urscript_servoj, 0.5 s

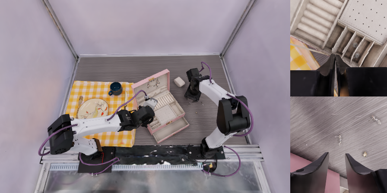R joints 12 94 63 -44 13 38, 315 -256 67, 30 -18 -94, -48 -88 1, 29. L joints -67 78 49 -23 -23 -26, 174 24 104, 57 -37 -73, -54 -84 -1, 0. Camera -168 20 947, 50 1 -87, 0 -100 -1
servoj([0.2019, 1.6386, 1.1073, -0.7645, 0.2342, 0.6719]) # right
rq_move(170) # right
servoj([-1.1773, 1.3612, 0.8535, -0.4079, -0.3963, -0.4596]) # left
rq_move(255) # left

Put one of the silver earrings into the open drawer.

servoj([0.1322, 1.7783, 1.0906, -0.6762, 0.1531, 0.6297]) # right
rq_move(168) # right
servoj([-1.1744, 1.3670, 0.8446, -0.4104, -0.3820, -0.4590]) # left
